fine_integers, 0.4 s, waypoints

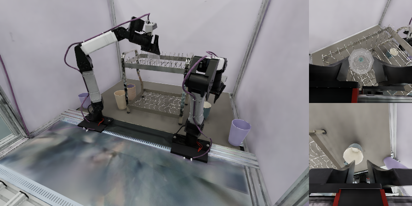R 254 -379 158, 35 -12 -93, -34 -94 -1, 43. L 302 13 411, 83 -44 -33, -47 -88 -1, 73. Camera -578 -304 584, 81 29 -51, 34 -94 0
25425,-37917,15778,29885,-5309,5671,4267,30199,1314,41080,22912,-5839,16284,7334

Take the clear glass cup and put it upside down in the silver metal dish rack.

24937,-38247,15490,29744,-5047,5256,4236,30487,1640,40864,22851,-5487,16412,3274
